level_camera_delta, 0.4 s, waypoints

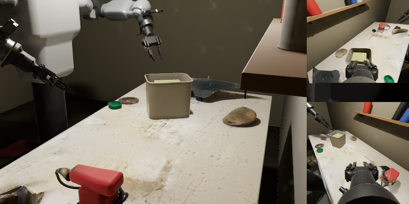R -247 260 849, 74 63 23, 42 -17 -89, 36. L 19 263 1373, 29 71 -64, -95 13 -29, 37. Camera 505, 0 33 94, 100 0 0

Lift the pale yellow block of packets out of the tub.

R527495549493484501493 L514497497506513499493
